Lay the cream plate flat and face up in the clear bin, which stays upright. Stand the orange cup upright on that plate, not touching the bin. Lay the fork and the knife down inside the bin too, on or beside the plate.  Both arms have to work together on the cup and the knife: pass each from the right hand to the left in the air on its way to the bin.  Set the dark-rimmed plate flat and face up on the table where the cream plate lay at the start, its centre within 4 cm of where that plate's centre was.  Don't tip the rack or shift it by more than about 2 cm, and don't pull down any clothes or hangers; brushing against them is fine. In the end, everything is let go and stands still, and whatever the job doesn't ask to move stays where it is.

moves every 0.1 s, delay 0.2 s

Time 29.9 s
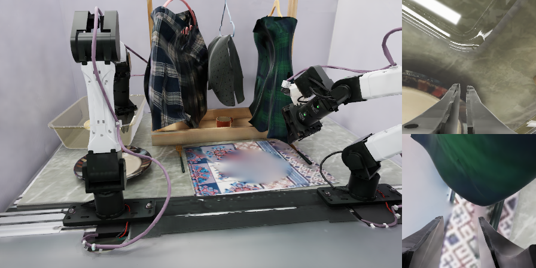C523 R570589451479565573591485540032 L429593478482596521580502560008

R516513494490512506500 L508496486
R514512494490511506500 L509497484
R512512494491509506500 L509498484
R511512495491509506500 L509499485
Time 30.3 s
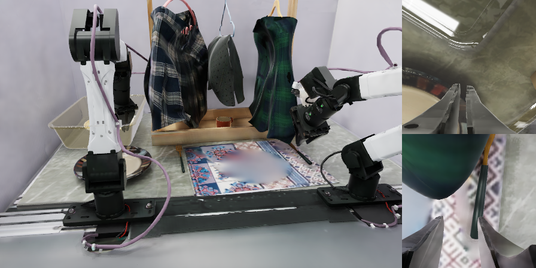C523 R577591452487569571596491526032 L430592478480595524580501560008

R508511495492507506500 L507499487497501498500
R505511494492506505500 L506499488497501498500
R502511494492505505500 L503492492497501498500
R501511494493505505500 L501486495497501498500
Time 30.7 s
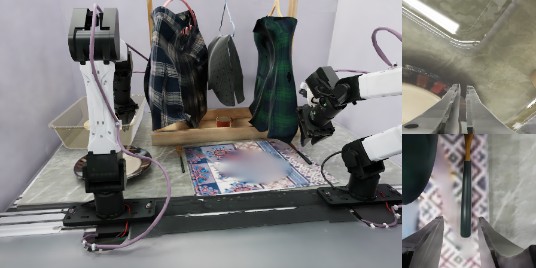C523 R581592453491571570598495517032 L430591477479595525579502561008

R500510494494504504500 L501477496497501498500
R499507495495503504500 L500472498498501498500
R498506495496501503500 L500473497
R498505496496501503500 L500479494497501498500
